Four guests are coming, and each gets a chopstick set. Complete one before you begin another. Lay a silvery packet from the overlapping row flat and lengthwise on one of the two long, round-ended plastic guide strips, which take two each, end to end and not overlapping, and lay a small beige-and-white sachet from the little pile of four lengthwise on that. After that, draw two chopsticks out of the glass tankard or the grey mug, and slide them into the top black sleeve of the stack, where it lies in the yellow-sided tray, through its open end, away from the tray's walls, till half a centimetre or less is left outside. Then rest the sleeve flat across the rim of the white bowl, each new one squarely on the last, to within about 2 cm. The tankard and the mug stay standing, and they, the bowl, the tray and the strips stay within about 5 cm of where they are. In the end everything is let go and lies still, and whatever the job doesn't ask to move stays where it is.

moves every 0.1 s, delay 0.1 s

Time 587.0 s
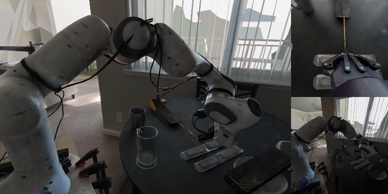C523 R569634424475580554591500542005e486514382

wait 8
R500501499
hold
hold
hold
hold
hold
R499500501
R499500503
R499500503
R499500502
hold
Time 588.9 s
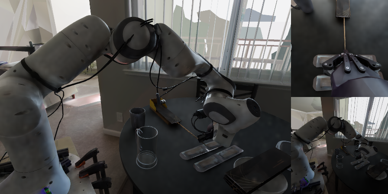C523 R569635424475580554591500541005e486514383

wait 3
R499499501
R499499503
R498499504
R497499506
R498498504
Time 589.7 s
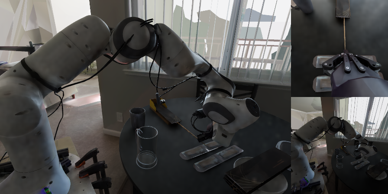C523 R568635425475580554591501541005e485514383

R498498503
R499498501
hold
hold
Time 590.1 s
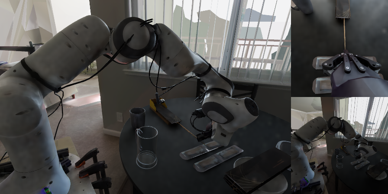C523 R568635426475580554591501541005e485514383

hold
hold
hold
R499498500
R499498500
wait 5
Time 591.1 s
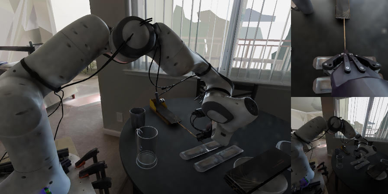C523 R568634426475580554591500541005e485514383

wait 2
R500499501501500500496
R499498503
R497498508
R496498511
R495499513
R495499513
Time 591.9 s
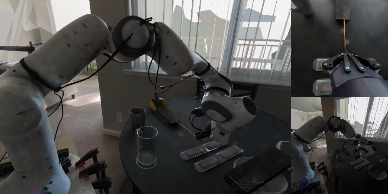C523 R567634428475580554591500541005e485513384

R496500511
R497500510
R497500509
R497500509
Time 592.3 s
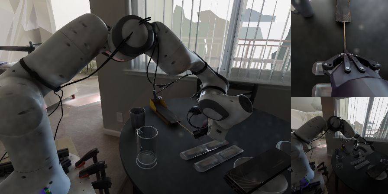C523 R565634432475580554591500542005e484513385

R498499507
R499499504
R500499502
hold
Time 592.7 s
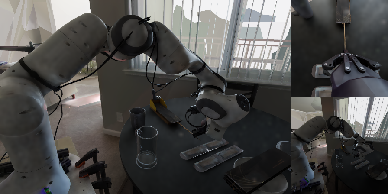C523 R564634434475580554591500542005e483513386

hold
hold
hold
hold
hold
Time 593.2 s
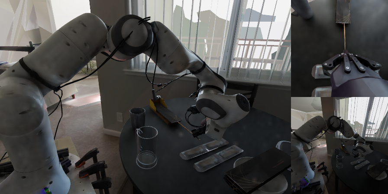C523 R564634434475580555591500541005e483512386

hold
R500499502500499500496
R500499505
R499500508
R497500510
R497501511
R497501511
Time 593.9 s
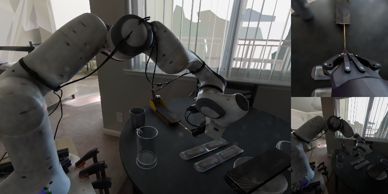C523 R564634435475580555591500541005e483512386

R497501511
R497501511
R498501508
R499501505
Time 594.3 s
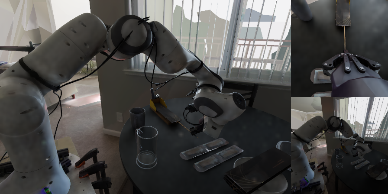C523 R563634438475580555591500542005e482512387

R500501502
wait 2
R499500503
R498500504
R497500507
